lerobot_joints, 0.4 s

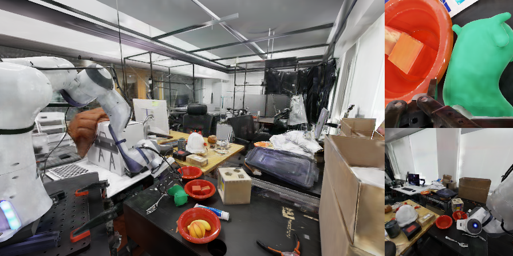R joints 60 74 -37 -110 -40 171 0, 547 105 39, 41 -53 -74, -89 -5 -46, 87. Camera 179 -564 558, 56 80 -20, 82 -57 0
{"j1.pos": 60.1, "j2.pos": 74.4, "j3.pos": -37.3, "j4.pos": -109.7, "j5.pos": -40.3, "j6.pos": 171.4, "j7.pos": 0.3, "grip.pos": 100}

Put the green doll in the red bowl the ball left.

{"j1.pos": 60.1, "j2.pos": 73.8, "j3.pos": -37.1, "j4.pos": -110.2, "j5.pos": -40.4, "j6.pos": 171.3, "j7.pos": 0.1, "grip.pos": 100}
